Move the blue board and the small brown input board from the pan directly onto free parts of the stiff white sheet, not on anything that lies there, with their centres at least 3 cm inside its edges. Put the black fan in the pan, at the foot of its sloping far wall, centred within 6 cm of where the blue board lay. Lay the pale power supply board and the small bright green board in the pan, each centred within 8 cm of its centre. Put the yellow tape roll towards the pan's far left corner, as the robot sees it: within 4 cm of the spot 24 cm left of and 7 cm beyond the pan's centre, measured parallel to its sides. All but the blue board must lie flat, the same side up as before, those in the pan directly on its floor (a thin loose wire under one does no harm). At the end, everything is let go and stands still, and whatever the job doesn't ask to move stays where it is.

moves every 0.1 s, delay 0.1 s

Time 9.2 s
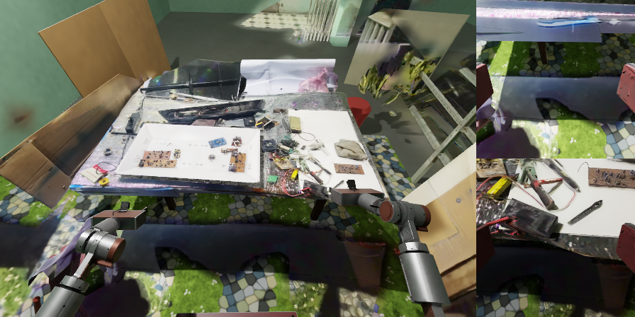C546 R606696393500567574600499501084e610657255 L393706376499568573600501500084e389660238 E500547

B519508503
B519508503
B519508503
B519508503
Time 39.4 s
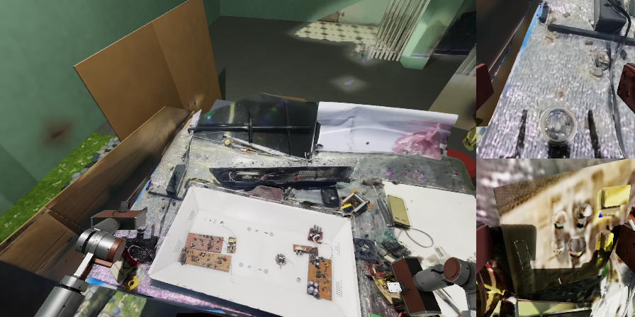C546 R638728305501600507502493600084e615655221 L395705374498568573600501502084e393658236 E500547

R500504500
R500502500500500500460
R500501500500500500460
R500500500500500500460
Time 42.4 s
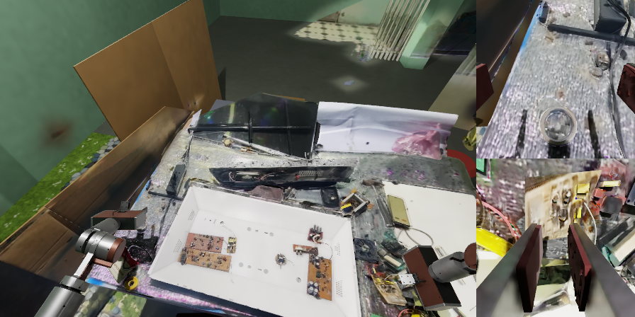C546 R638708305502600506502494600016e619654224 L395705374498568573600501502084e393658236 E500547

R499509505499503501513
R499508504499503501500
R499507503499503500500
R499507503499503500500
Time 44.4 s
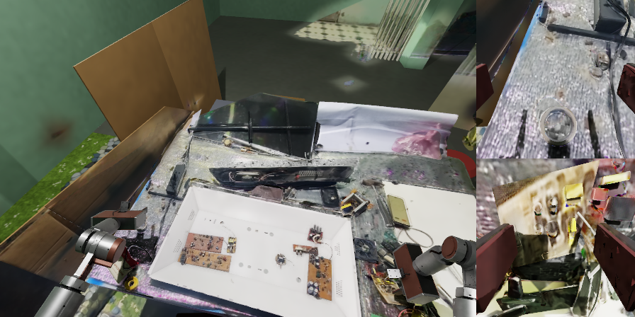C546 R637719310501600500515500599052e615656232 L395705374498568573600501502084e393658236 E500547

R499503501500501500500
R499503501
R500502501500501501500
hold
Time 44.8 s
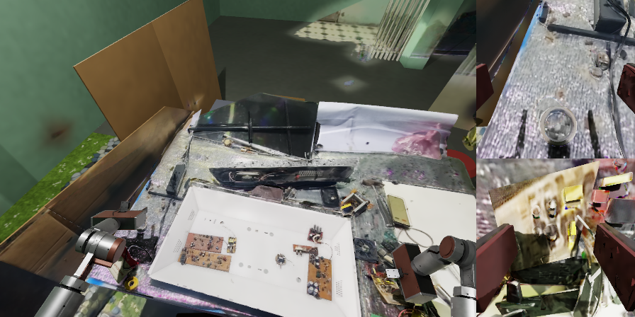C546 R637721310501600499516500599052e614656233 L395705374498568573600501502084e393658236 E500547

hold
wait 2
R500503500
R500506500
R499506500
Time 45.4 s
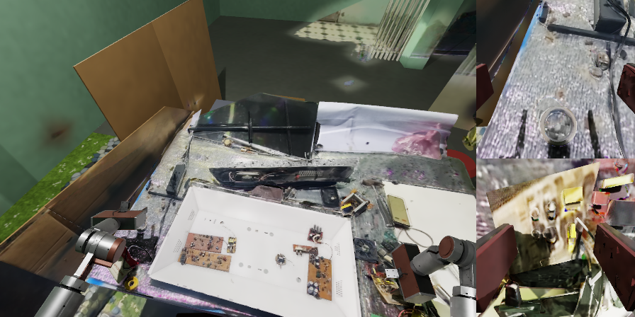C546 R636721310501600499516500599052e614656233 L395705374498568573600501502084e393658236 E500547

R499505500
R500505499
R500505499
R499504500
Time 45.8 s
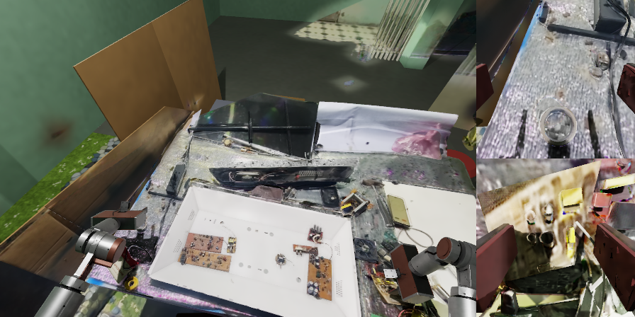C546 R636723311500600500517500599052e614656233 L395705374498568573600501502084e393658236 E500547

R499503500
R500503499
R500503499
R500503500
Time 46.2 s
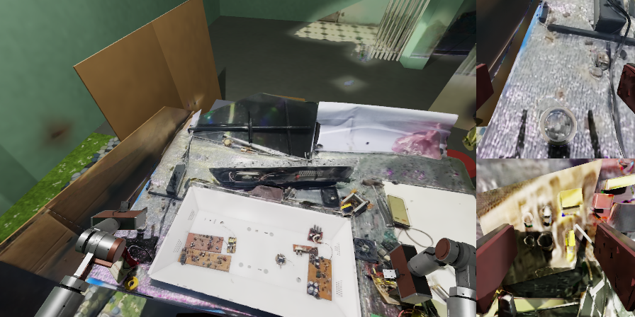C546 R636725311500600500517500599052e613656233 L395705374498568573600501502084e393658236 E500547

R500503500
R500503500
hold
R500502500
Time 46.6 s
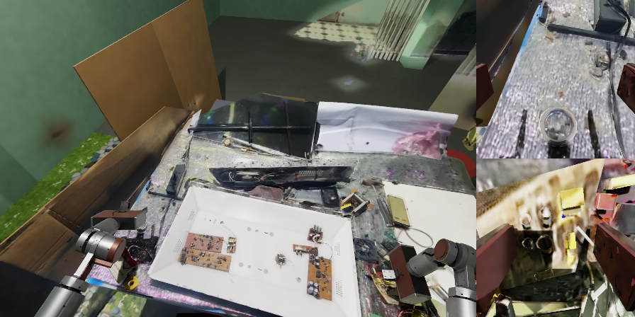C546 R636726311500600500517500598052e613656233 L395705374498568573600501502084e393658236 E500547

R500502500
R500502500
R500503500
R500503499
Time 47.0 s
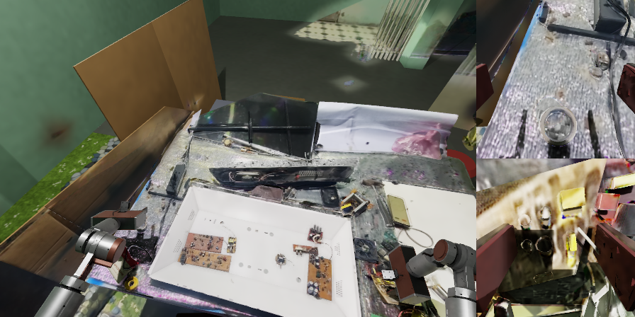C546 R636727311500600500517500598052e613656233 L395705374498568573600501502084e393658236 E500547

R500503499
R499502500500500500460
R500500500500500500460
R500500500499500500463
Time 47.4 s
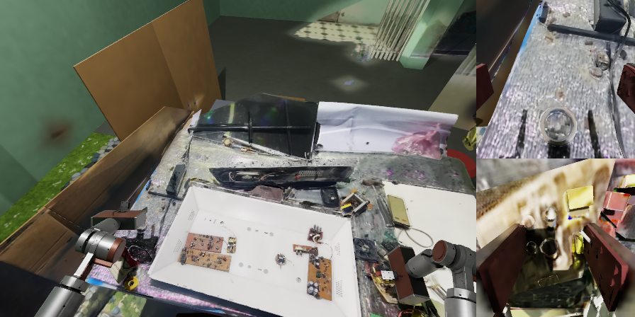C546 R636728311500600500517500598038e613656233 L395705374498568573600501502084e393658236 E500547

R500500500500500500463
R500500500500500500463
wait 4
R500500500500500500514
R500500500500500500509
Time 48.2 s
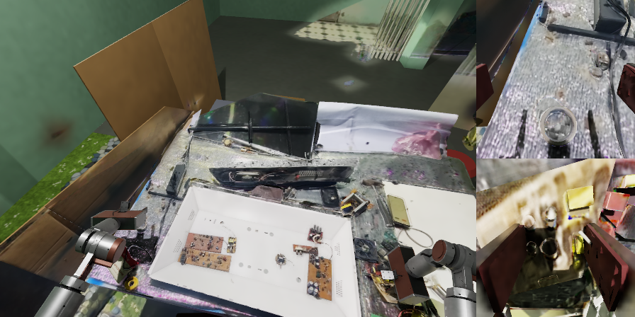C546 R636728311501600500517500599040e613656233 L395705374498568573600501502084e393658236 E500547

hold
hold
hold
hold
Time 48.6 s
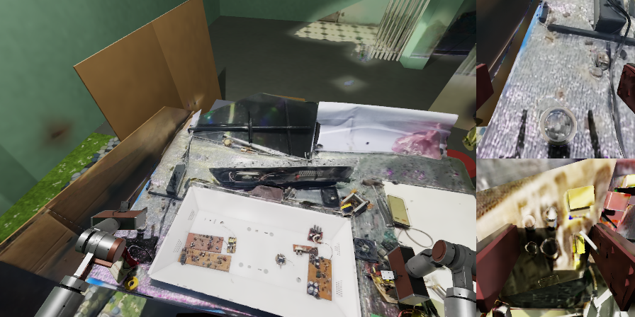C546 R636728311501600500517500599048e613656233 L395705374498568573600501502084e393658236 E500547

hold
R501500499500496500500
R502501499500491500500
R503501499500490500500
R502500500500494500500
R501501500
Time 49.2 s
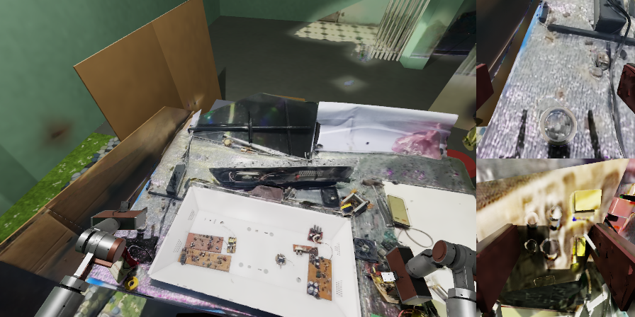C546 R637728311500600500506500600048e615656232 L395705374498568573600501502084e393658236 E500547

hold
R500500500500500500460
R500500500500500500460
R500500500500500500463
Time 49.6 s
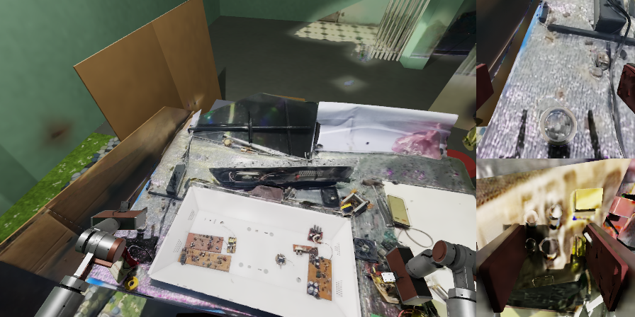C546 R637729311500600500505500600038e615656232 L395705374498568573600501502084e393658236 E500547

R499500500500500500463
R500500500500500500463
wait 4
R500496499
R500492499
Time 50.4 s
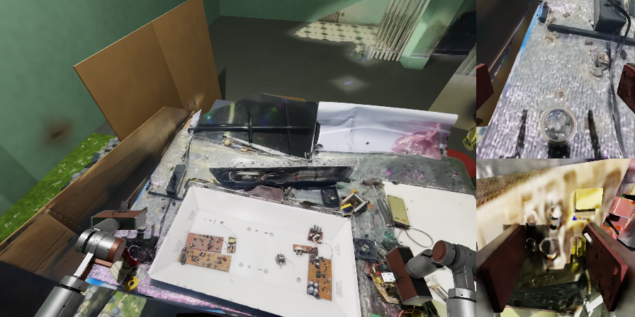C546 R637729311500600500505500600038e615656232 L395705374498568573600501502084e393658236 E500547

R500489499
R500487500
R500487500
R500486500
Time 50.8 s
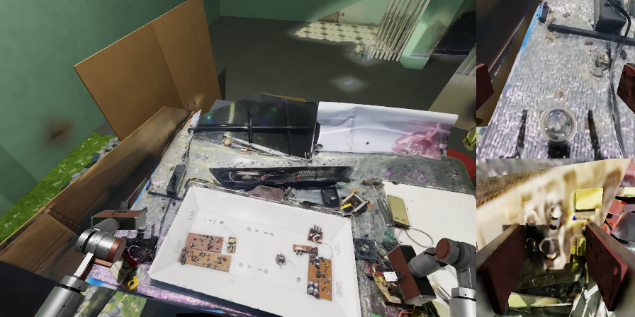C546 R636724310500600499504501600038e616656232 L395705374498568573600501502084e393658236 E500547

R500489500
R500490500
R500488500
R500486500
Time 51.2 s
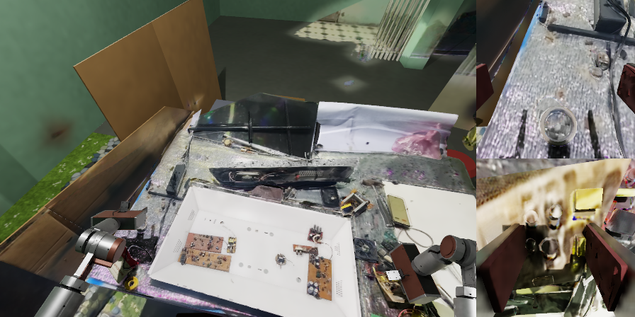C546 R636720309500600499504501600038e617656232 L395705374498568573600501502084e393658236 E500547

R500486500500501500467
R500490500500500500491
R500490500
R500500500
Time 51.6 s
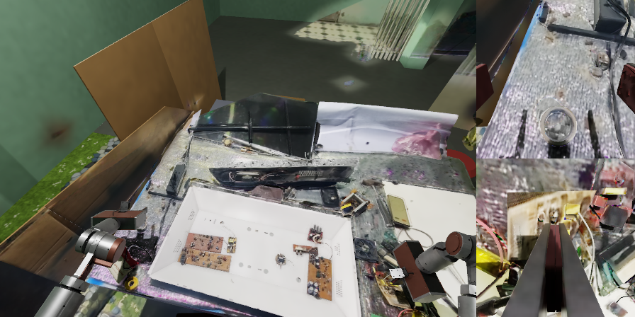C546 R636714309500600499504501600000e618655233 L395705374498568573600501502084e393658236 E500547

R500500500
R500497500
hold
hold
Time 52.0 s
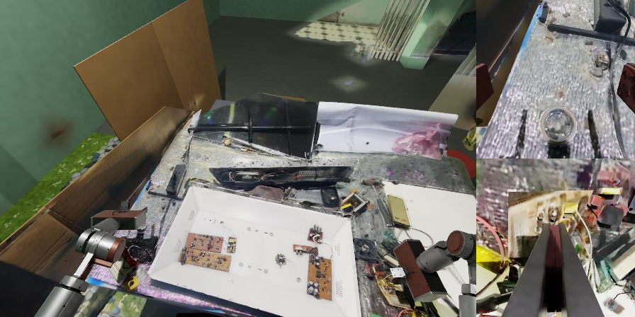C546 R636713309501600499504501600000e618655233 L395705374498568573600501502084e393658236 E500547

hold
R500500500500500500540
R500500499500500500540
R500500500500500500532
R500500500500500500509
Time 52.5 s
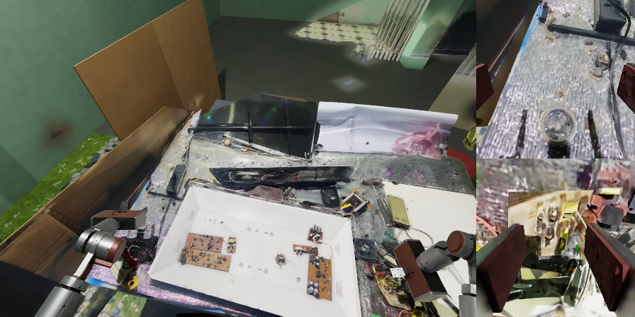C546 R636713309501600499504501600043e618655233 L395705374498568573600501502084e393658236 E500547

hold
hold
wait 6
R503513499500504500500e497500497
R510536494500510500500e491501492
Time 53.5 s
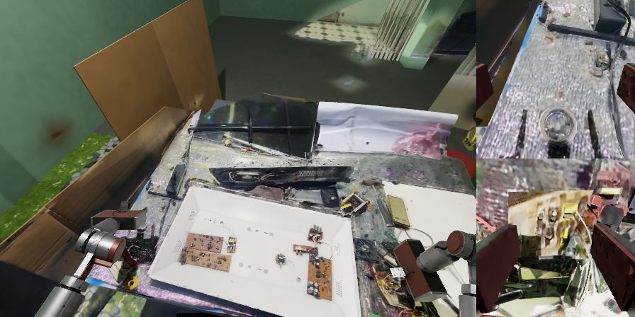C546 R637714310501600499505501600048e618655233 L395705374498568573600501502084e393658236 E500547

R512539492500510500500e490501491
R505520494500505500500e495500495
R500504498
hold
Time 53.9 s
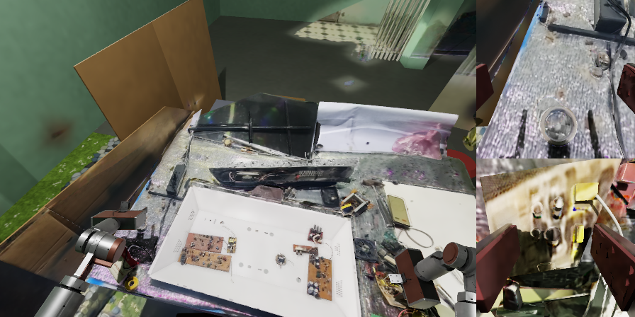C546 R640725308501600499516501599048e615656231 L395705374498568573600501502084e393658236 E500547

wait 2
R500501500
R500503500
R500503500
R500503500
R500503500
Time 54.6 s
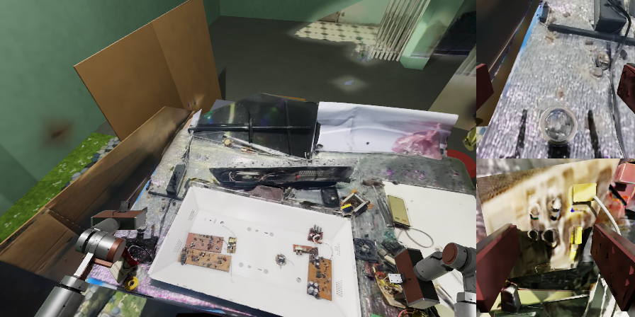C546 R640725308501600500516500599048e615656231 L395705374498568573600501502084e393658236 E500547

R500503500
R500503500
R500503500
R500503500
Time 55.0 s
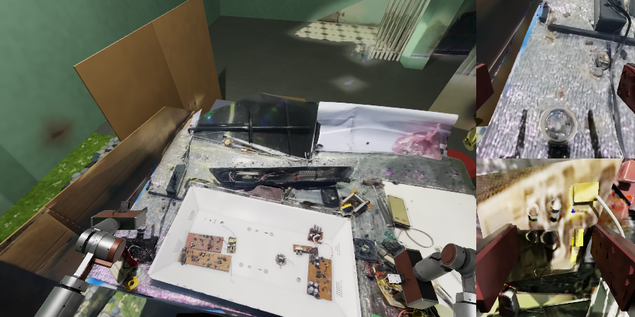C546 R640727308501600500516500599048e615656231 L395705374498568573600501502084e393658236 E500547

hold
R501502500
R500503499
R500503500
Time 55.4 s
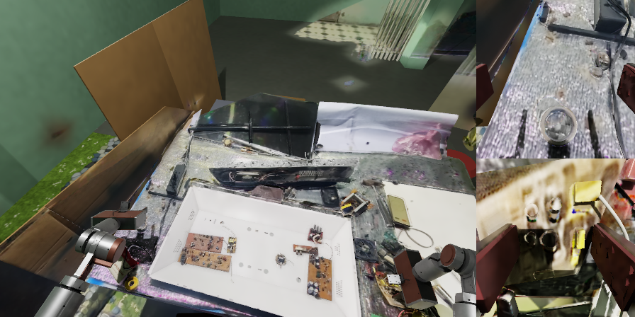C546 R640728308501600500516500599048e615656231 L395705374498568573600501502084e393658236 E500547

hold
R500500500500500500460
R500500500500500500460
R500500500500500500463
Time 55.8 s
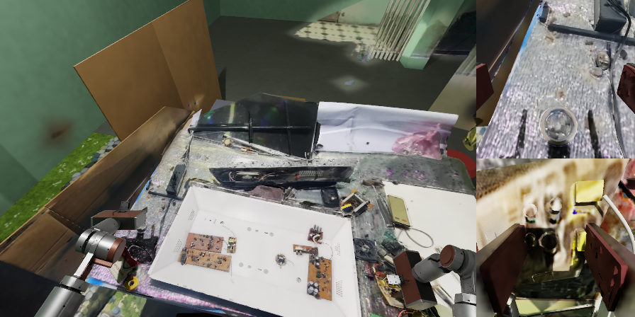C546 R640729308501600500516500599038e615656230 L395705374498568573600501502084e393658236 E500547

R500500500500500500463
R500500500500500500463
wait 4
R497499500500498500490
R495498499500495500490
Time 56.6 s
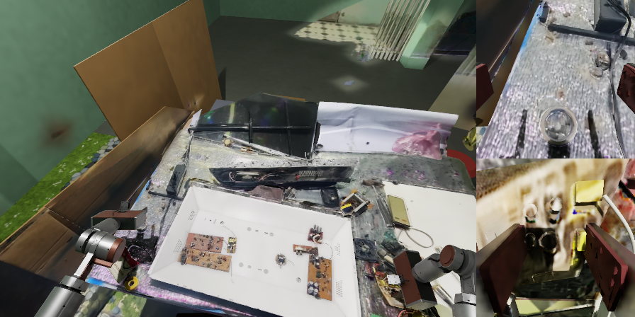C546 R640729308501600500516500599038e615656230 L395705374498568573600501502084e393658236 E500547

R492499498500491500490
R491500497500489500490
R495500498500494500490
R495500498500495500490
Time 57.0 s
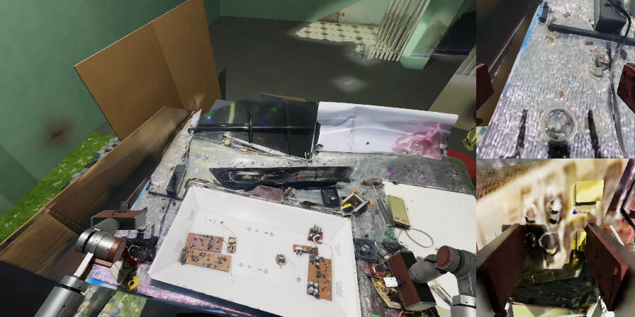C546 R637728307500600500504500600038e615656228 L395705374498568573600501502084e393658236 E500547

R492500498500493500490
R492500498500493500490
R496500499500496500490
R496500500500497500490
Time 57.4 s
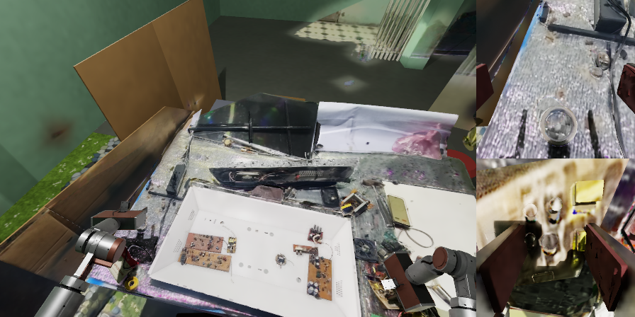C546 R634728306501600500495500600038e615656227 L395705374498568573600501502084e393658236 E500547

R494500500500497500490
R494500500500498500490
R495500500500498500490
R496500500500498500490
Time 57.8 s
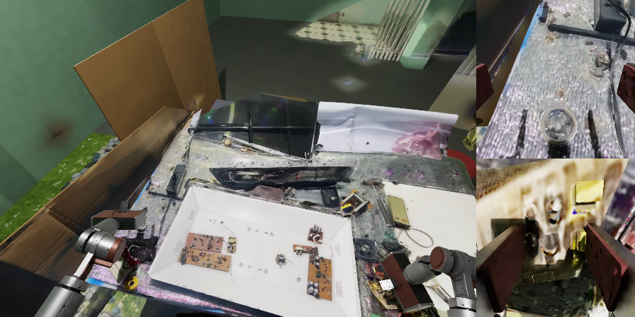C546 R632728306501600500491500600038e615656227 L395705374498568573600501502084e393658236 E500547

R497500500500498500490
R497500500
R497500500500499500490
R497500500
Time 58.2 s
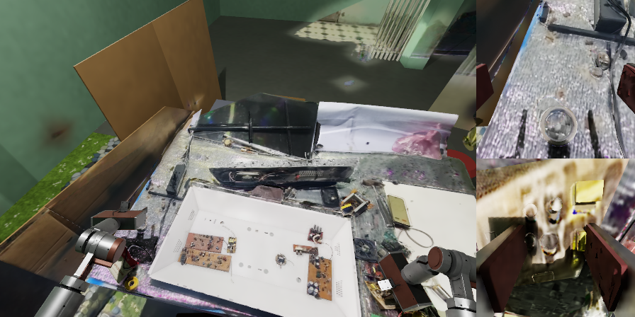C546 R631728306501600500489500599038e615656226 L395705374498568573600501502084e393658236 E500547

R497500501500499500490
R497500501
R497500501
R497500500500499500490
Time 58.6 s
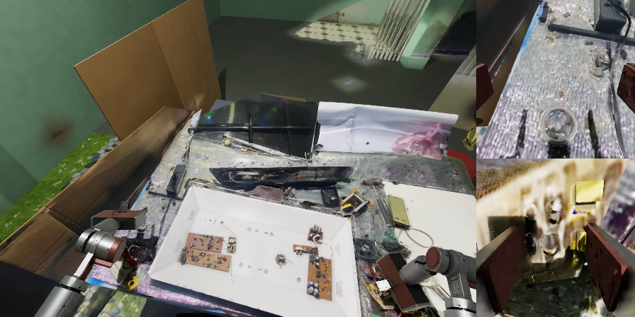C546 R630728306501600500487500599038e615656226 L395705374498568573600501502084e393658236 E500547

R497500500
R498500501
R497500501500499500490
R497499500
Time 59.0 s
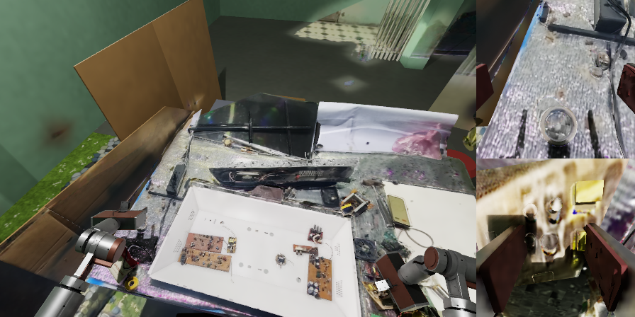C546 R629728306501600500486500599038e614656226 L395705374498568573600501502084e393658236 E500547

R497500500
hold
hold
hold
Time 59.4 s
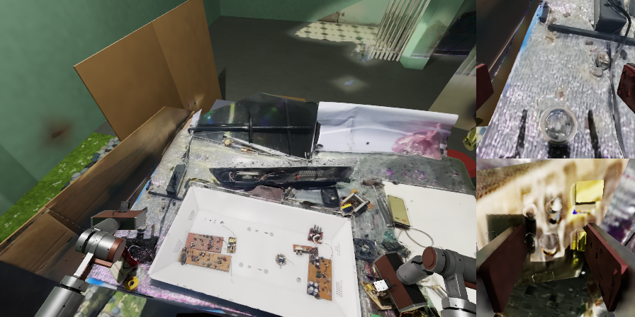C546 R628728306501600500485500599038e614656226 L395705374498568573600501502084e393658236 E500547

hold
hold
R500498500
R500497500
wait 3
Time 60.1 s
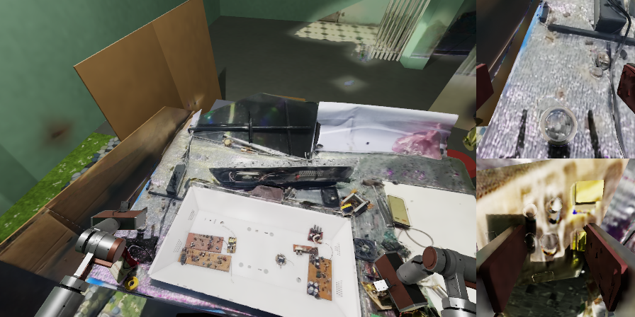C546 R628728306501600500485501599038e614656226 L395705374498568573600501502084e393658236 E500547

hold
R498495501
R497490501
R498488500
R499487500
R500486501
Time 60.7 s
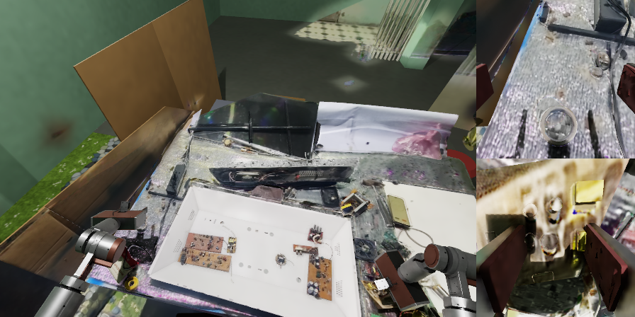C546 R626724306501600499485501599038e614656226 L395705374498568573600501502084e393658236 E500547

R500486500
R500492500
R500492500
R500488500
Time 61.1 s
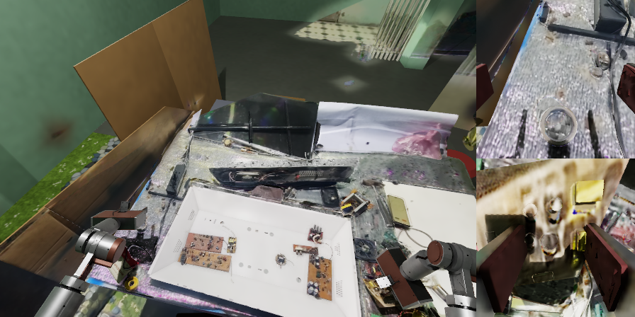C546 R626719306501600499485501599038e614656227 L395705374498568573600501502084e393658236 E500547

R500486501
R500486501
R500492500
R500492500
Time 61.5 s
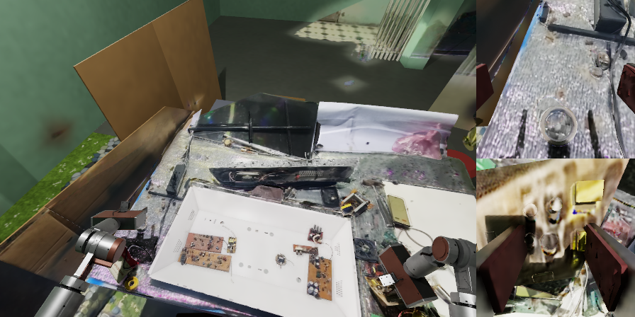C546 R626714306501600499485501599038e615656228 L395705374498568573600501502084e393658236 E500547

R500488500
R500486501
R500486500
R500492500
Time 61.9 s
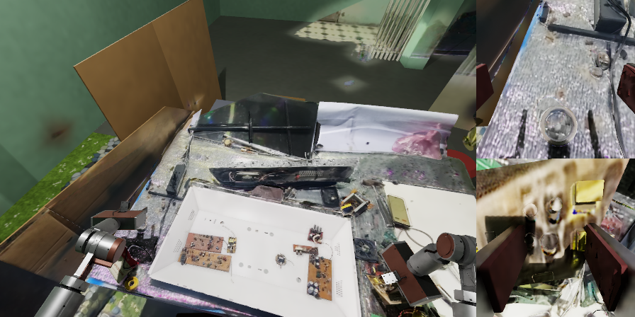C546 R626709306501600499485501599038e616656229 L395705374498568573600501502084e393658236 E500547

hold
hold
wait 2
R496501503500499501490e500500502
R483502510501496502490e498501507
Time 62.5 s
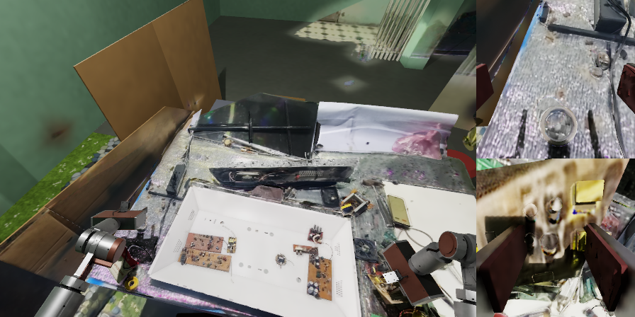C546 R625707306501600500485501599038e616656230 L395705374498568573600501502084e393658236 E500547

R467503520502494505490e494502513
R451503529502492507490e492503521
R437502535503489508490e490502527
R425500538504486509490e488502532
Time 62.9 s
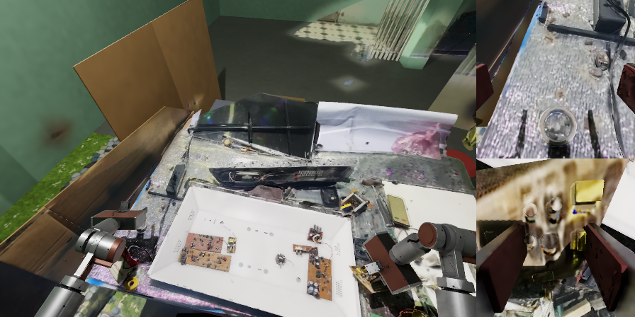C546 R609708316492600502475496597038e614656237 L395705374498568573600501502084e393658236 E500547

R415497537503484510490e486500537
R410493535503483510490e485498542
R407491531503482508490e485496544
R409490525502481506490e484493548
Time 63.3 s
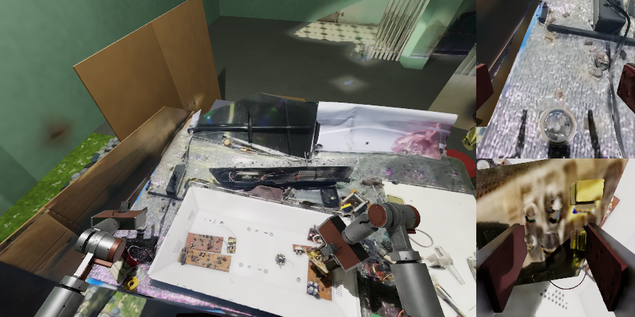C546 R571707330477597502453487588038e608656253 L395705374498568573600501502084e393658236 E500547

R414489519502481505490e485489549
R421491514502482503490e486486549
R432494509501483500490e486483549
R445497508501484497490e486479549
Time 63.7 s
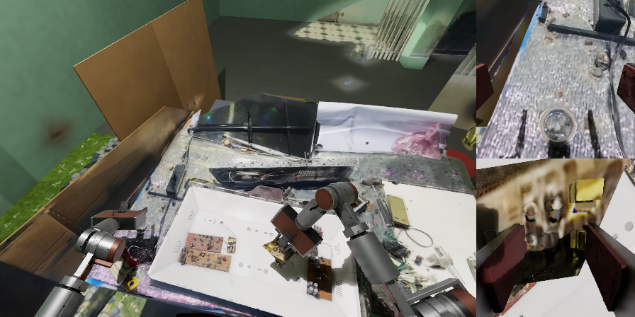C546 R535704336472596496432482571038e601651274 L395705374498568573600501502084e393658236 E500547

R458500508502486494490e487477548
R471502510502489493490e489475544
R482504514502491492490e490473541
R492505517503493491490e491473537
